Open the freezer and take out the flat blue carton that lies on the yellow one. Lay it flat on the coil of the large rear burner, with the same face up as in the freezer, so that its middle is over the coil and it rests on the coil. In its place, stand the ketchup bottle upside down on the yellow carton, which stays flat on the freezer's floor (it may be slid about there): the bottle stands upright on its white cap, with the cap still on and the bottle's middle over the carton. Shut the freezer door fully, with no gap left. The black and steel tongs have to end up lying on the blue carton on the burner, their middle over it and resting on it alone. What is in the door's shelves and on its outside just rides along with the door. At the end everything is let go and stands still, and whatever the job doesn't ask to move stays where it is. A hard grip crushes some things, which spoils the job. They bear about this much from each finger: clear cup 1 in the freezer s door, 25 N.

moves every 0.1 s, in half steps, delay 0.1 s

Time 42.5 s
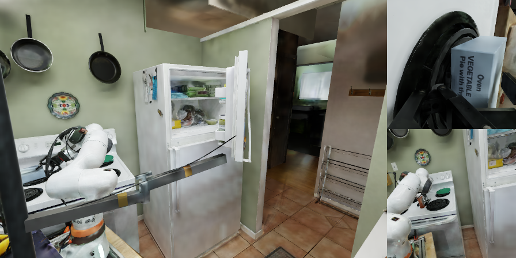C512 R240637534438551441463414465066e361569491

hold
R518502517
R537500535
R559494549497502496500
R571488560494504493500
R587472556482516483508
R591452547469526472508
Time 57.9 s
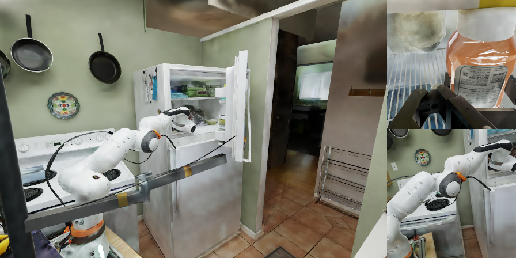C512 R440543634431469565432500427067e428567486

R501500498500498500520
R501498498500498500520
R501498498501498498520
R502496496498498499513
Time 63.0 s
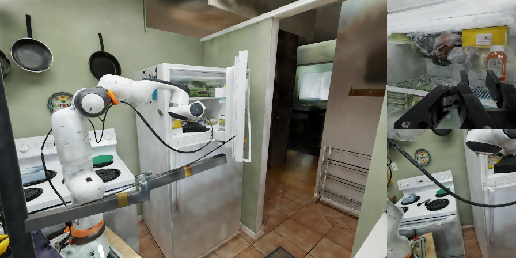C512 R492548550485527595401500485030e401512426

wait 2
R511504461494506499500
R525508423487514500500
R542512367477524502490
R550512322470534504490
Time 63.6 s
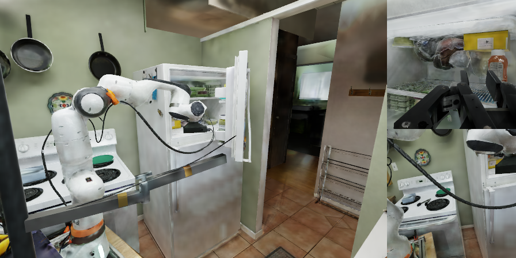C512 R495550546487532594401500486028e400512425

R549514296467540504487
R545514285466542506494
R542518288466542506490
R542522292465544504494
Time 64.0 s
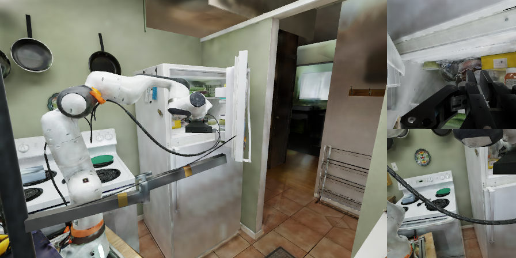C512 R506551518501548588400498503012e394511417

R552526299467542504490
R559528307467542504494
R588530329474538503494
R614534350479534503500
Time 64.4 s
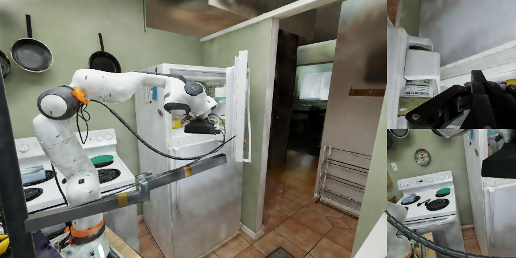C512 R516555487517564575403499523001e388511413

R648534386485526504500
R678536416489522504500
R701538439491516505500
R711540450494514504500
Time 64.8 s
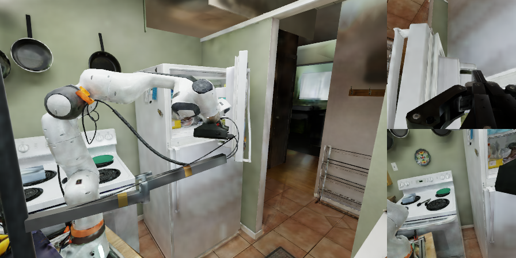C512 R534559467526569567407500537000e397512416

R717536456496510503500
R717532456498510499500
R698526469
R678522482504502497500
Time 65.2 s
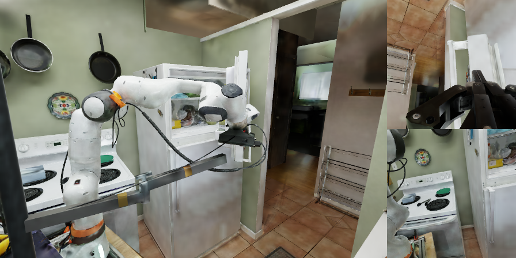C512 R562566459530572562410499544000e422518424

R639518528511492494500
R606514565518486491500
R569508594521480488500
R540502607525478485500
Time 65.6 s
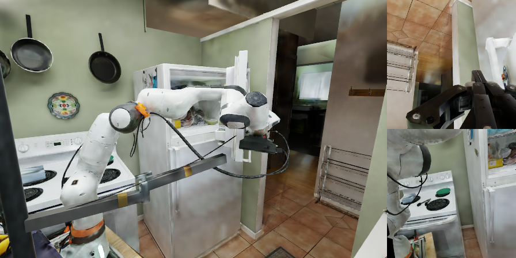C512 R581572462529570565409498542000e441530427

R512494587521482488500
R494486561518488489500
R478480534513494491500
R466478522511498492500
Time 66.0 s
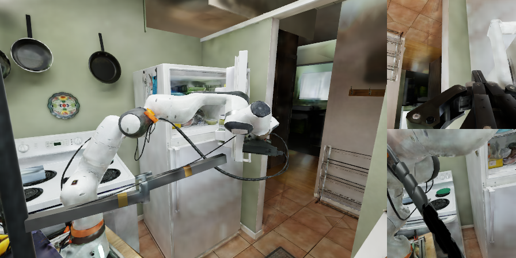C512 R583574475525564573406498534000e445534429

R452482517509500495500
R441482517507502494500
R427482519507506494500
R414486519505508494500
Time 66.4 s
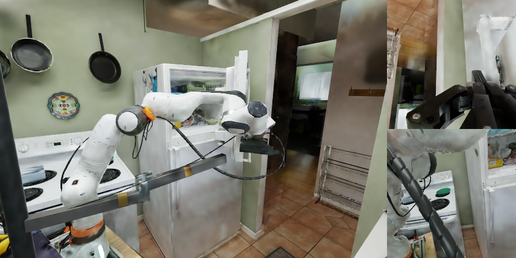C512 R579573478524563574405498532000e442531430

R386490526504510495500
R365492530504510495500
R342492541502512496500
R323494548502512496500
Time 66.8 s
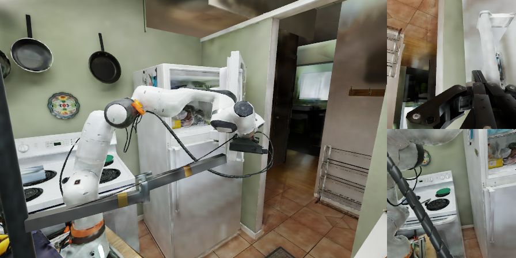C512 R569573480528562573407499536000e430523429

R312494558502512496500
R307494564503514499500
R309494570504516500500
R311494573504516502500
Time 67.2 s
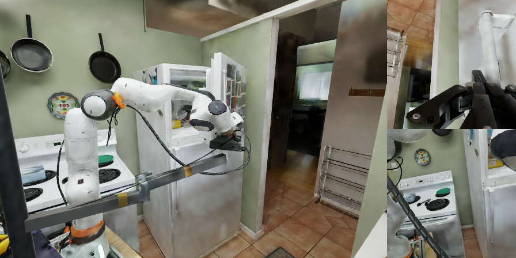C512 R549573487532563571409501541000e411514425

R318494578504516502500
R324494579502516501500
R334494581503516499500
R343494581503518499500
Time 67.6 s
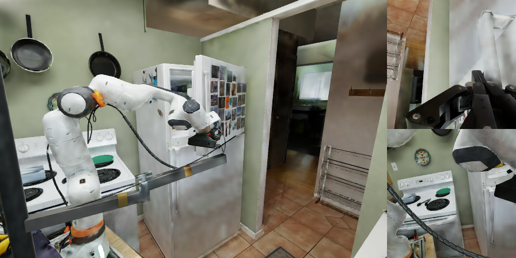C512 R526573498535563569411500545000e393511418

R358494577501518498500
R371494572501518498500
R387496562501516498500
R402496554502516496500
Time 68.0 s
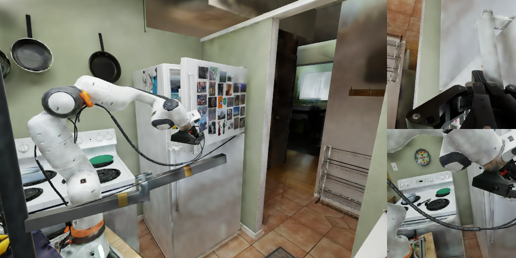C512 R506573512537564567413499549000e381511415

R415498544500516496500
R426502536499516497500
R437504526499514497500
R448504518499514497500
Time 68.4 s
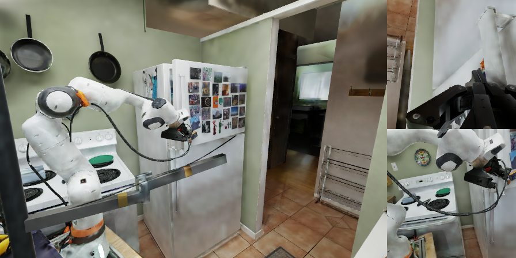C512 R493572523539564566415498553000e376512415

R459504507500514496500
R467504504498514495500
R470504504498512495500
R472504503498512495500
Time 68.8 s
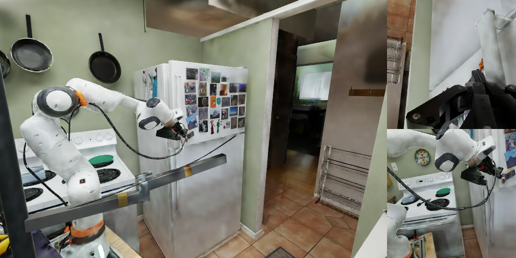C512 R486572529541564565416498555000e373513416

R472502503498512495500
R471502506500510496500
R463502514500510496500
R457502522500508496500
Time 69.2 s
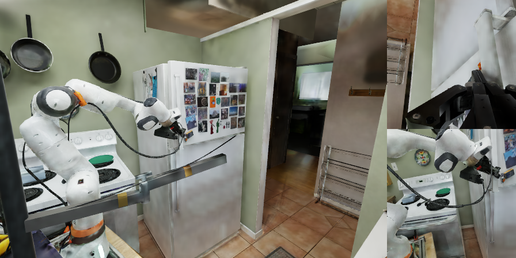C512 R485572530543565563418499558000e370513418

R448502531500506496500
R440502538
R433504548501502498500
R425504556
